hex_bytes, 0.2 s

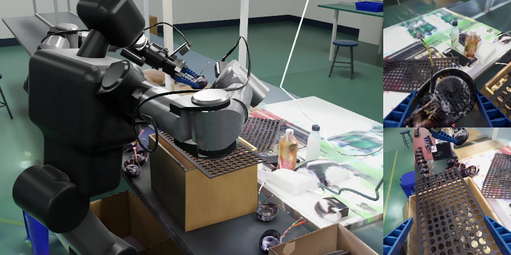R 61 472 1314, -26 51 82, 97 12 23, 100. L 23 499 1680, 88 46 -13, -17 4 -98, 80. Camera 844, 0 38 92, 100 0 0

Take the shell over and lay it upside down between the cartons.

82D80D81C84D9E6CB100B8008008008008008009AD
